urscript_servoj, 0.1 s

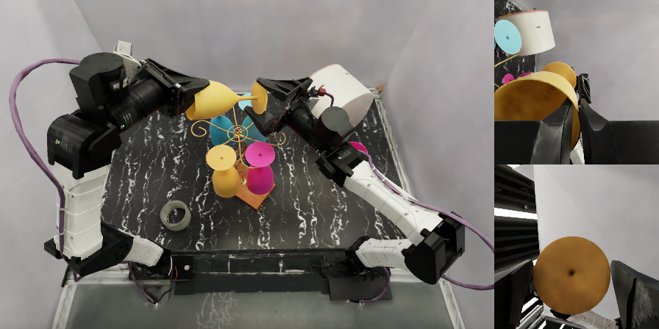R joints 37 71 64 20 -8 107, 292 -4 467, 68 70 22, -2 32 -95, 87. L joints -29 82 135 -67 4 -74, 248 111 552, 81 -54 -23, 4 -34 94, 6. Camera -185 8 959, 51 2 -86, -1 -100 -3
servoj([0.6529, 1.2439, 1.1255, 0.3559, -0.1349, 1.8631]) # right
rq_move(3) # right
servoj([-0.5117, 1.4296, 2.3594, -1.1634, 0.0785, -1.2832]) # left
rq_move(238) # left

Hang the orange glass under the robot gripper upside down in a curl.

rq_move(94) # right
servoj([-0.5005, 1.4287, 2.3572, -1.1617, 0.0801, -1.2814]) # left
rq_move(255) # left
